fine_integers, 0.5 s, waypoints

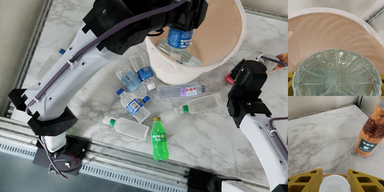R 440 -309 130, 78 -37 -51, -41 -91 2, 28. L 456 -27 339, 66 -47 -58, -29 -88 39, 60. Camera 143 8 759, 16 4 -99, 24 -97 0
44024,-30934,12972,24882,-5218,14154,2831,45623,-2687,33850,24253,-1490,10641,6039

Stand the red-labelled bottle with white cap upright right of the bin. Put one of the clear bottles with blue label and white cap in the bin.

44022,-30935,12554,24613,-5473,14441,2074,47445,-7155,21415,25850,-8972,9972,5444
